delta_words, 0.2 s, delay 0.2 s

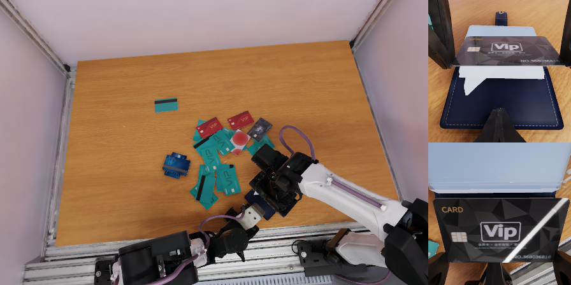R 150 809 113, -13 98 -16, 70 -2 -72, 84. L 115 848 88, 65 43 62, 70 -1 -72, 0. Camera 864, -2 94 34, 100 2 0

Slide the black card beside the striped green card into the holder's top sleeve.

R left 2 down 8 away 3 tipaway 1 tipleft 1 close 3 L left 3 down 11 near 4 tipnear 1 tipleft 2
